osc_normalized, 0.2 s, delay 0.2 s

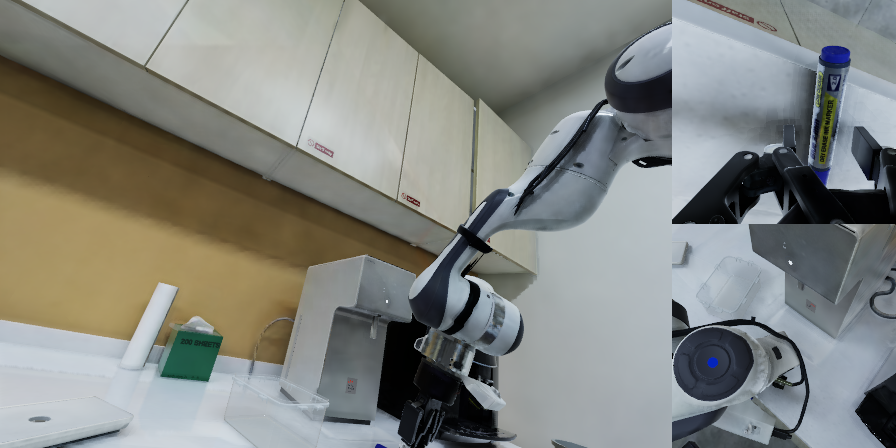R 519 0 17, 21 16 -96, -36 93 8, 48. Camera 91 464 194, 83 -42 36, -51 -83 22

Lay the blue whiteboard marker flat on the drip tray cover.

[0.000, 0.000, 0.000, 0.000, 0.000, 0.004, 0.91]
